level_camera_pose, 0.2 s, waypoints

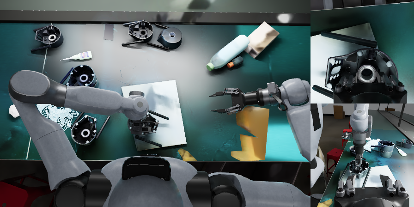R 237 882 292, -91 42 1, -3 -7 100, 60. L -64 1107 257, 0 100 1, -100 0 5, 45. Camera 1156, 1 95 31, 100 -1 0
R559720323409542501497493600060 L484777314500600501400500505045

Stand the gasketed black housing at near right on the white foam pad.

R559720323409542500497493600060 L484780314500600501400500505000
